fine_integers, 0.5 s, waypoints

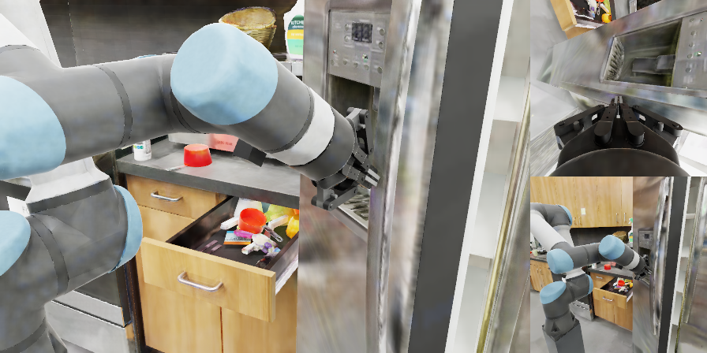R 308 -358 279, 82 -15 -55, 54 -9 83, 1. Camera -221 -554 496, 78 51 -37, 55 -84 0
30833,-35848,27884,17381,14522,7729,105

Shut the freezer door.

33727,-38682,28024,17800,14454,7381,0
